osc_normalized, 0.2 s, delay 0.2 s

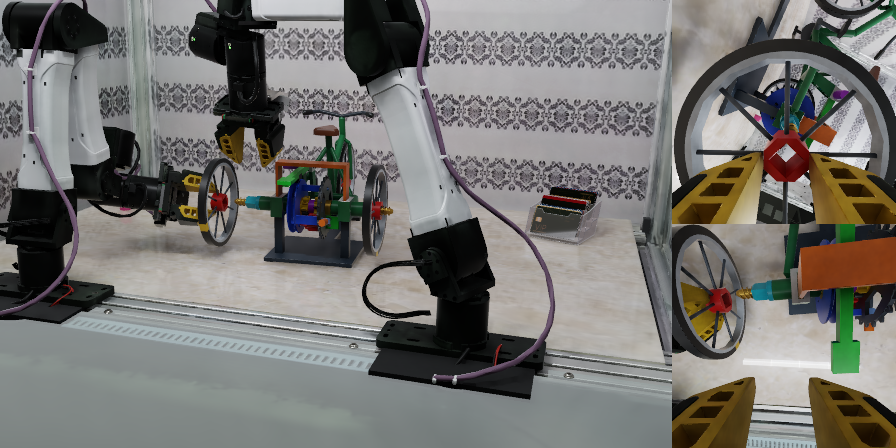R 202 60 184, 25 7 -97, 2 -100 -7, 36. L 261 162 93, 35 -93 -13, 43 3 90, 29. Camera -865 -412 398, 92 29 -27, 30 -95 1

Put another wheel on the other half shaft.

[-0.006, 0.069, -0.001, -0.013, -0.036, 0.038, 0.24, 0.002, 0.000, 0.001, 0.001, -0.006, -0.003, 1.00]
